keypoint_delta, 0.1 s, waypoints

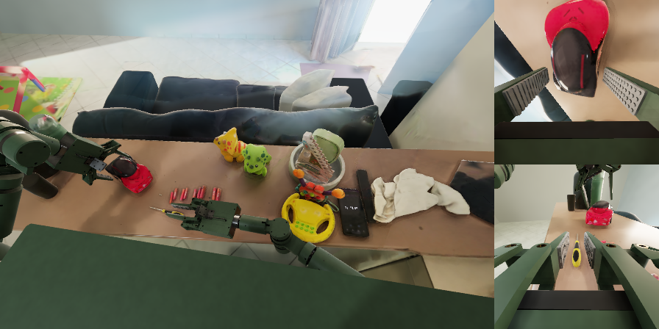R -236 655 247, -93 26 25, 25 0 97, 25. L -450 631 397, 11 93 34, -54 35 -77, 85. Base. Head 8 57. Camera 698, 0 84 54, 100 0 0

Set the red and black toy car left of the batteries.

R502489499499500496501500505 L499490497498502497503498504 B500500501 E500499
